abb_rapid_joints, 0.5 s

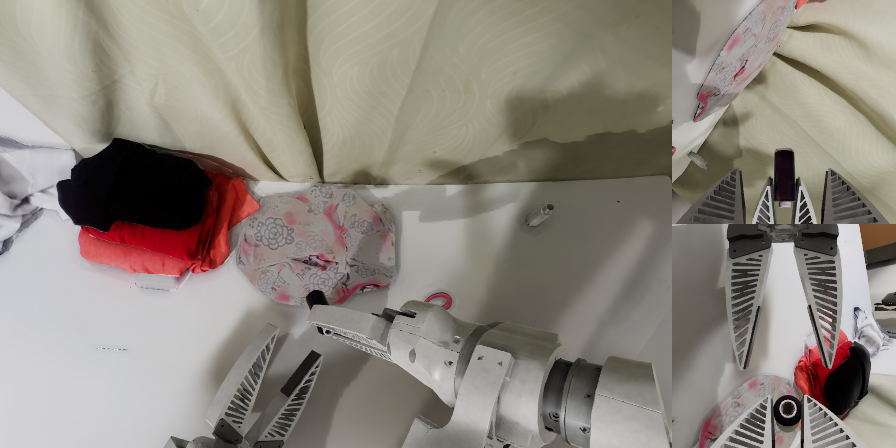R joints -22 -73 -81 -137 -17 -1 35, 446 34 151, 32 68 -66, 31 58 75, 23. L joints 131 24 4 -122 -142 21 -5, 417 77 129, 87 -49 2, 31 58 75, 69. Camera 383 36 629, 35 -3 -94, -2 -100 2
T_ROB_R: MoveAbsJ [-22.0,-73.1,-81.4,-137.2,-16.6,-0.8,34.7], vmax, fine, tool0;
T_ROB_R: g_MoveTo 23.4;
T_ROB_L: MoveAbsJ [130.6,23.7,3.9,-122.5,-141.9,21.1,-5.0], vmax, fine, tool0;
T_ROB_L: g_MoveTo 69.2;

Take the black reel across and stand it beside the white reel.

T_ROB_R: MoveAbsJ [-20.5,-72.2,-82.2,-130.4,-5.7,-5.0,33.6], vmax, fine, tool0;
T_ROB_R: g_MoveTo 12.5;
T_ROB_L: g_MoveTo 69.9;
